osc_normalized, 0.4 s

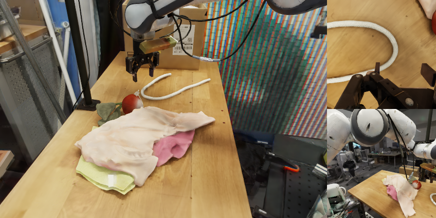R 741 -166 88, 1 -1 -100, 39 92 -1, 73. Camera 296 519 496, 37 -74 -56, -88 -47 4

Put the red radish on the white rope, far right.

[-0.090, 0.296, 0.150, -0.011, -0.084, 0.338, -1.00]
